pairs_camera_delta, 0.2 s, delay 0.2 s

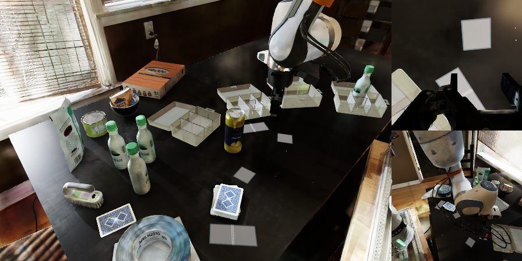R 264 -54 821, 5 81 59, -36 56 -75, 58. Camera 546, -3 -80 -60

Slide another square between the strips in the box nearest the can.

position x=+26 y=+22 z=-6 rotation rx=+0.8 ry=-3.4 rz=-1.4 grip=+4
